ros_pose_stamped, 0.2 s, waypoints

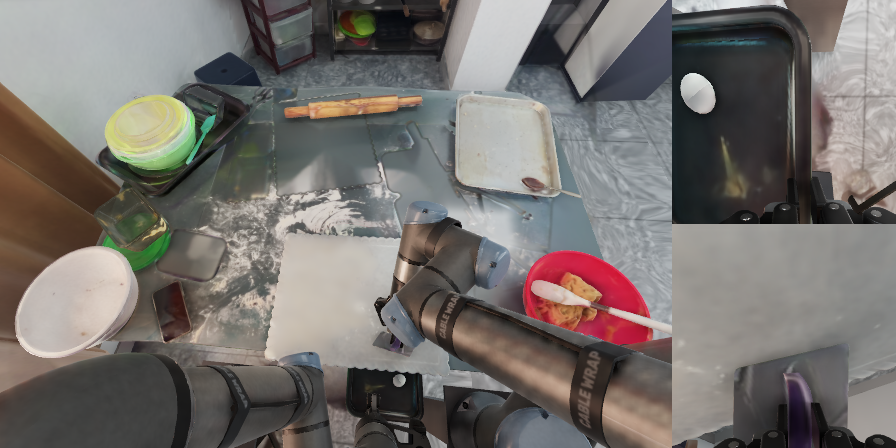R 162 -95 51, -65 7 -76, -32 -93 19, 19. L 0 -45 -46, 17 0 -98, -98 0 -17, 12. Camera 70 4 773, 47 9 -88, 9 -99 -5
right_pose: {position: {x: 0.1624, y: -0.0950, z: 0.0508}, orientation: {x: 0.919, y: -0.185, z: -0.346, w: 0.031}}
right_gripper: {position: 0.0192}
left_pose: {position: {x: -0.0005, y: -0.0446, z: -0.0455}, orientation: {x: -0.704, y: 0.705, z: -0.062, w: 0.062}}
left_gripper: {position: 0.0118}

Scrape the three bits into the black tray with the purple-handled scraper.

right_pose: {position: {x: 0.1415, y: -0.0869, z: 0.0508}, orientation: {x: 0.917, y: -0.195, z: -0.346, w: 0.028}}
right_gripper: {position: 0.0001}
left_pose: {position: {x: 0.0005, y: -0.0451, z: -0.0455}, orientation: {x: -0.703, y: 0.706, z: -0.061, w: 0.062}}
left_gripper: {position: 0.0001}
